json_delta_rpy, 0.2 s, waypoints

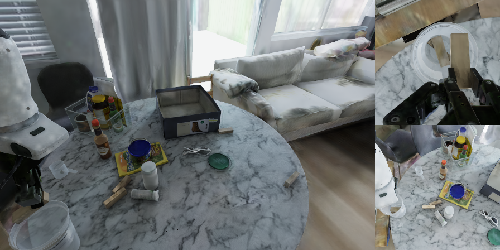R 248 -105 201, -14 11 -98, 41 91 4, 25. Camera 237 -516 577, 66 47 -58, 58 -81 0

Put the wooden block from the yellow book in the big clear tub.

{"arm": {"position": {"x": 0.5, "y": -15.0, "z": 2.1}, "rotation": {"roll": -2.0, "pitch": 1.1, "yaw": -0.1}, "grip": 0.00}}
